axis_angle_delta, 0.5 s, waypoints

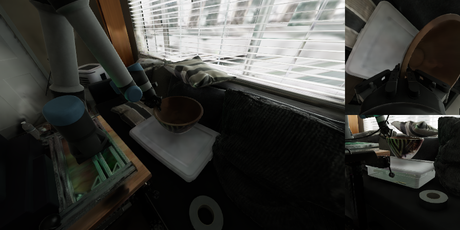R 412 13 451, 19 -27 -94, 58 -74 33, 13. Camera 40 -546 905, 53 59 -61, 72 -70 -6

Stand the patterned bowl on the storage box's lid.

position: -2.4 -1.9 -0.1; rotation: -0.60 -0.37 -0.71 2.6; gripper: 0.0
